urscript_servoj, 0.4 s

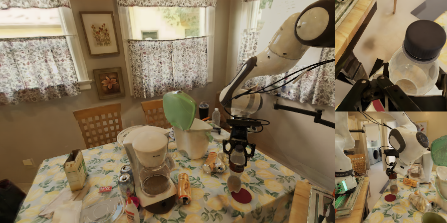R joints -26 14 -5 -134 30 104 19, 344 -66 189, -27 71 -65, 93 36 1, 61. Camera 156 550 687, 64 -67 -37, -74 -67 -7
servoj([-0.4484, 0.2444, -0.0860, -2.3359, 0.5253, 1.8112, 0.3321])
rq_move(78)

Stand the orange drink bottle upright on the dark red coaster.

servoj([-0.4690, 0.2424, -0.1110, -2.3539, 0.4768, 1.7808, 0.3032])
rq_move(192)
